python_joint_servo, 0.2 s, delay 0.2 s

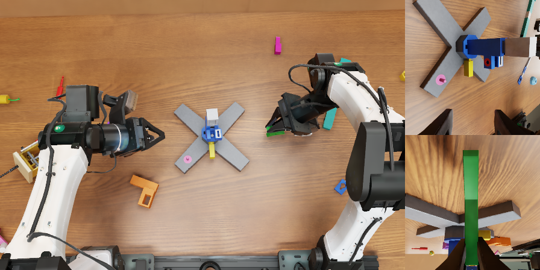R joints -1 115 80 -64 -37 79, 334 -151 83, -10 60 -79, -99 -16 0, 10. L joints 1 78 56 -49 44 -13, 280 136 182, 24 -69 -68, -1 -70 71, 36. Camera 21 36 913, 34 -1 -94, -2 -100 0
right.servo_j([-0.010, 2.005, 1.388, -1.115, -0.648, 1.380])
right.gripper.move(0.010)
left.servo_j([0.018, 1.353, 0.978, -0.862, 0.767, -0.219])
left.gripper.move(0.036)

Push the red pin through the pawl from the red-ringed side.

right.servo_j([0.028, 1.941, 1.387, -1.132, -0.588, 1.356])
right.gripper.move(0.000)
left.servo_j([0.082, 1.356, 1.012, -0.900, 0.712, -0.127])
left.gripper.move(0.046)
